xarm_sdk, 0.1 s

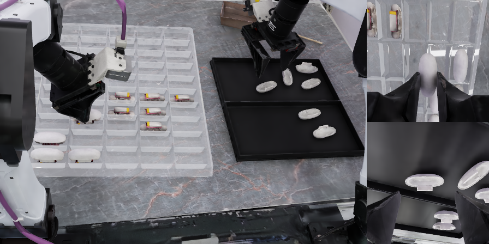R 420 -213 68, 10 5 -99, 36 -93 -1, 76. L 253 223 94, 2 -58 -81, -100 -1 -1, 22. Camera -266 190 713, 61 -20 -77, -12 -98 16
right.set_servo_cartesian([420.1, -213.3, 68.5, -179.5, -6.1, 21.2])
right.set_gripper_position(740)
left.set_servo_cartesian([252.8, 223.0, 93.5, -179.0, -35.5, -89.7])
left.set_gripper_position(217)

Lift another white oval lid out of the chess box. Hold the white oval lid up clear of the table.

right.set_servo_cartesian([415.5, -211.3, 68.1, -180.1, -4.3, 22.7])
right.set_gripper_position(743)
left.set_servo_cartesian([236.1, 224.1, 80.7, -181.2, -34.1, -90.5])
left.set_gripper_position(0)
